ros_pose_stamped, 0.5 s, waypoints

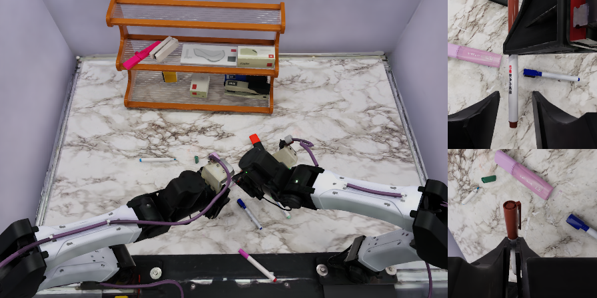R 220 -5 127, 62 30 -72, -43 -64 -63, 9. L 181 43 116, 54 -68 -50, -75 -65 7, 39. Camera -159 46 962, 49 -1 -87, -2 -100 0
right_pose: {position: {x: 0.2197, y: -0.0053, z: 0.1265}, orientation: {x: -0.869, y: 0.327, z: -0.258, w: 0.268}}
right_gripper: {position: 0.0089}
left_pose: {position: {x: 0.1808, y: 0.0429, z: 0.1156}, orientation: {x: 0.795, y: -0.344, z: 0.441, w: 0.235}}
left_gripper: {position: 0.0391}

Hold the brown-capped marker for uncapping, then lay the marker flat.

right_pose: {position: {x: 0.2197, y: -0.0052, z: 0.1265}, orientation: {x: -0.869, y: 0.327, z: -0.258, w: 0.268}}
right_gripper: {position: 0.0000}
left_pose: {position: {x: 0.1823, y: 0.0436, z: 0.1154}, orientation: {x: 0.797, y: -0.339, z: 0.443, w: 0.233}}
left_gripper: {position: 0.0398}
